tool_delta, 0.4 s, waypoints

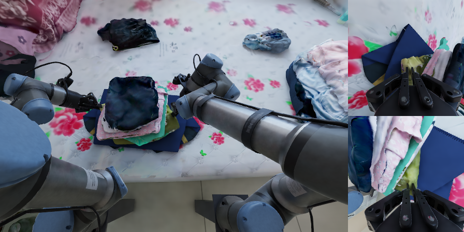R 27 649 357, -43 87 -24, 73 49 47, 9. L -356 656 396, 48 84 26, 76 -55 36, 10. Camera 762, 3 88 47, 100 -4 0

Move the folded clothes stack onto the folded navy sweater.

R499503506502500500491 L499497506500499500490
